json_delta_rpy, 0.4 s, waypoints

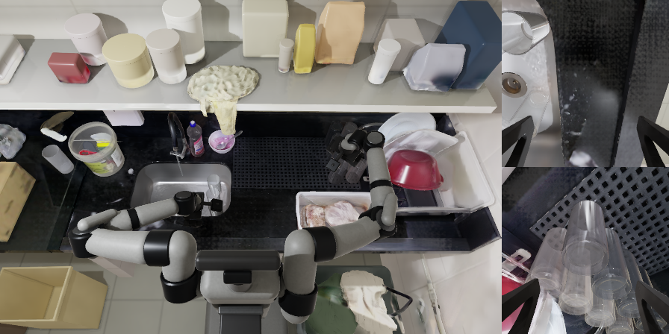R 513 -393 189, 14 -11 -98, 63 77 0, 83. L 298 191 97, -3 1 -100, -100 -2 3, 89. Camera -172 -30 1235, 52 1 -85, 1 -100 0

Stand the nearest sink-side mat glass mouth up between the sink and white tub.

{"right": {"position": {"x": 10.2, "y": -8.7, "z": -80.3}, "rotation": {"roll": 0.5, "pitch": 0.5, "yaw": 0.0}}}
